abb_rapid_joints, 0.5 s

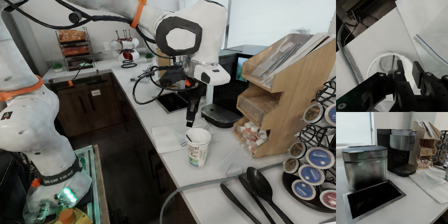R joints -6 -5 -12 -128 3 115 20, 449 -137 165, -12 11 -99, 65 76 1, 20. Camera 196 -546 480, 34 80 -49, 90 -43 -8
MoveAbsJ [-6.1,-5.2,-12.5,-128.2,3.0,115.4,20.2], vmax, fine, tool0;
g_MoveTo 20.3;

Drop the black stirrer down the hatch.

MoveAbsJ [-7.0,-2.4,-13.6,-127.3,2.9,116.4,17.3], vmax, fine, tool0;
g_MoveTo 20.4;
